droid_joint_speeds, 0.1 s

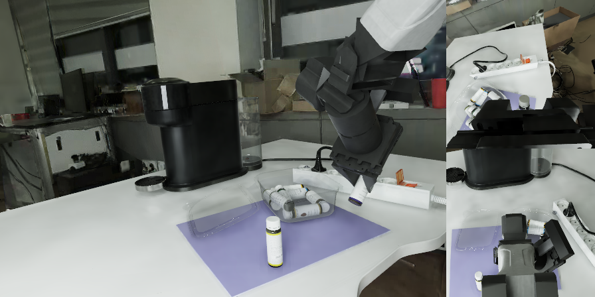R joints -6 108 65 -20 42 65, 401 -122 95, 28 -69 -66, -96 -22 -17, 20. Camera 71 313 294, 87 -45 -22, -47 -88 -9

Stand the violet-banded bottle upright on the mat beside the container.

[0.15, 0.10, -0.46, 1.18, 0.44, -0.67, 0.88]
